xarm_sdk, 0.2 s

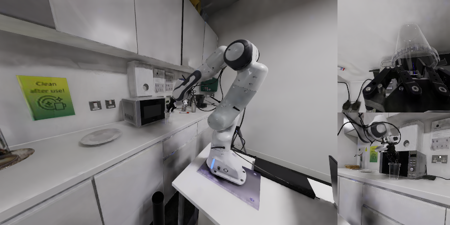R 508 -69 133, 48 -10 -87, 20 98 0, 40. Camera -139 627 353, 67 -70 -24, -72 -69 0
arm.set_servo_cartesian([508.5, -69.2, 132.6, -179.7, 29.6, 168.7])
arm.set_gripper_position(391)

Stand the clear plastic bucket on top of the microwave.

arm.set_servo_cartesian([505.4, -46.2, 168.7, -180.1, 29.9, 168.4])
arm.set_gripper_position(386)
